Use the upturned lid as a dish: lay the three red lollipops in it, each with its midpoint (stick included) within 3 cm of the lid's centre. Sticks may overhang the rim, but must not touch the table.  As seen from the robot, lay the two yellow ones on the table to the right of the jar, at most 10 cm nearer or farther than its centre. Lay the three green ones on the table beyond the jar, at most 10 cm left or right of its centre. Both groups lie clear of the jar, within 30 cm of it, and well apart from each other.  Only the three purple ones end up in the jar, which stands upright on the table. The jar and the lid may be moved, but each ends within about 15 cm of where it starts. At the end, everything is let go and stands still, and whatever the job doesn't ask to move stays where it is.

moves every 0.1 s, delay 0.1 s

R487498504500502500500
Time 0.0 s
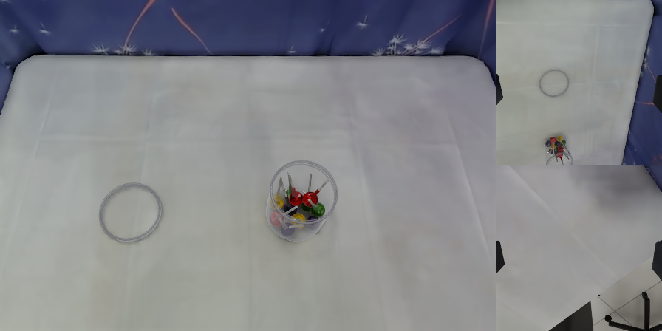C564 R615610279501600501574500433080e572589240 L413546293501596528496472596080e432435203

R476498509500504500500 L499502497
R460497514500506500500 L499502497
R449495517500509500500 L500502498
R442495519500511501500e487499491
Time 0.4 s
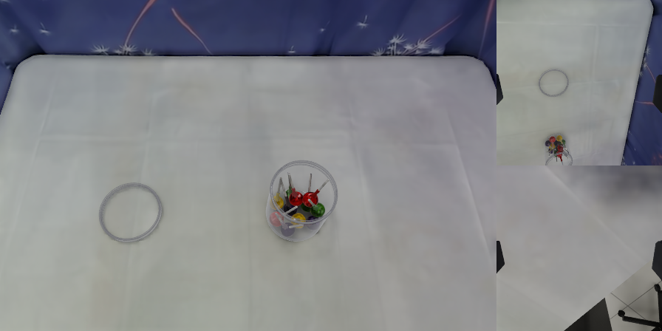C564 R599609283501600500565500424080e565587238 L413546294501596528496472596080e432435203

R440496520500512501500e498505495
R443498519500513499500
R442498519500514499500
R442498520499513500500
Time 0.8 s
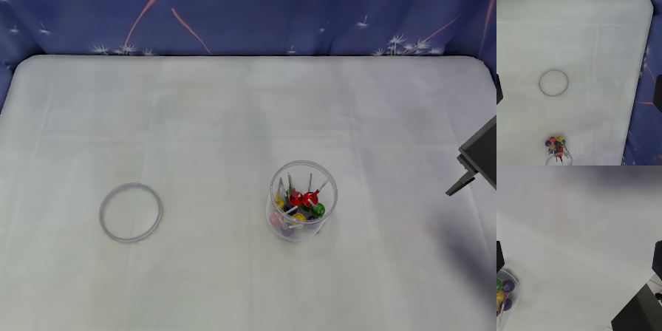C564 R573607290500600501546501411080e561586236 L413546293501596528496472596080e432435203

R443499521499512500500
R446500519500511500500
R450500517500509499500
R462500514500506499500
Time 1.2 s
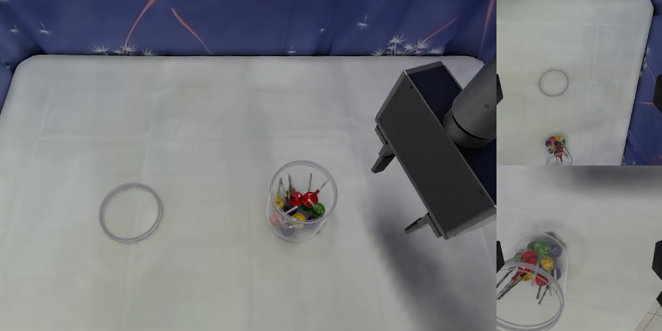C564 R548607296500600499529499404080e561583239 L413546293501596528496472596080e432435203

R472500512500503500500
R486500507
R498500503
R501501502
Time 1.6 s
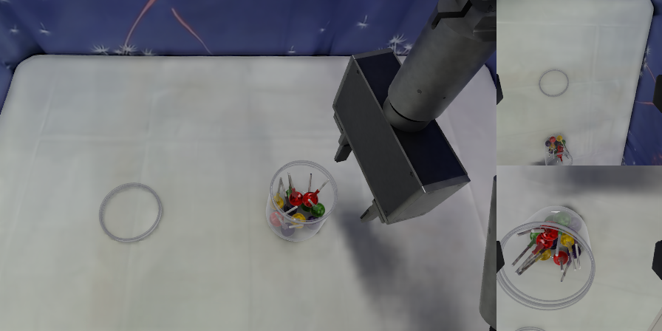C564 R541606299500600499527499404080e560580242 L413546293501596528496472596080e432435203

R500502502
R500501501
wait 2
R492501504500495500460
R485501507500489500460
R480500509500483500479
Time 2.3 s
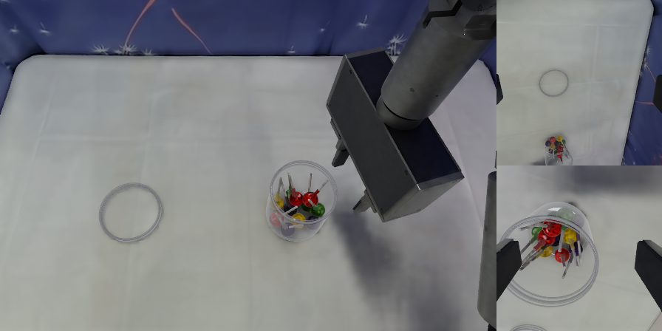C564 R538607300500600499534499406045e561579244 L413546293501596528496472596080e432435203

R476499510501478500495e506490514
R480499508501483499500e507491513
R487500507500489498500
R494499504500495500500
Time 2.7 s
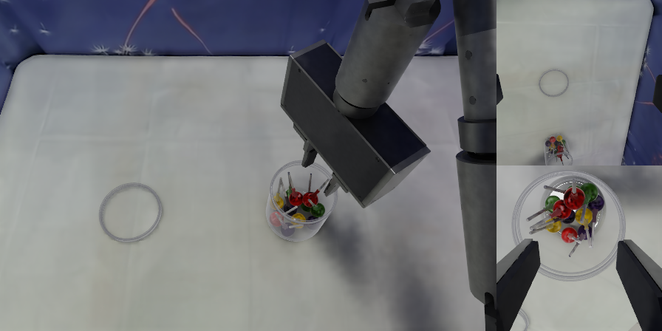C564 R529607303501600500557499418041e562576247 L413546293501596528496472596080e432435203

R498498501
hold
hold
hold
R505509503500503499473
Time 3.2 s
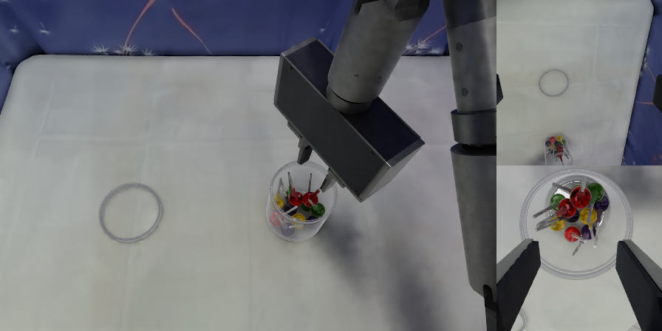C564 R529607304500600500557500418041e562576248 L413546293501596528496472596080e432435203

R511518506500506499473
R510521505500507500490
R507523502500507500500e513512499
R504521501500504499500e514511501
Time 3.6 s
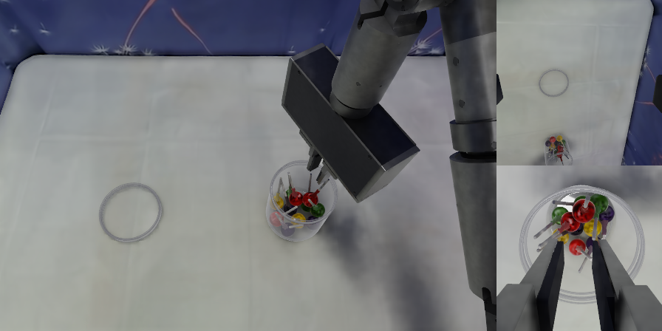C564 R531614306500600501549501413014e564578247 L413546293501596528496472596080e432435203

R506518502
R505515501
R503515501
R502513501
